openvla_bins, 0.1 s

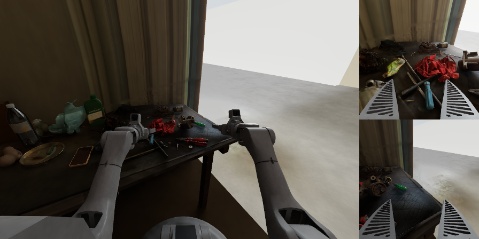R 266 38 876, 2 -5 100, 100 1 -2, 119. L -217 64 880, -3 -1 100, 100 -1 3, 119. Base. Camera 584, 0 -89 -46

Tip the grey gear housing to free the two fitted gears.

128 128 128 128 128 128 254 128 128 128 128 128 128 252 132 127 128
